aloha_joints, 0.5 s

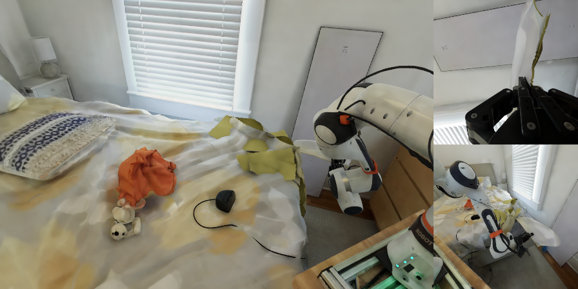R joints 13 83 -27 -112 -141 96 127, 542 -322 2, 83 -56 2, 11 13 -99, 4. Camera -68 646 712, 75 -35 -56, -40 -91 4
[0.227, 1.448, -0.469, -1.955, -2.462, 1.673, 2.225, 0.05]

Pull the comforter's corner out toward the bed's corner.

[0.061, 1.519, -0.355, -1.745, -2.530, 1.694, 2.357, 0.00]
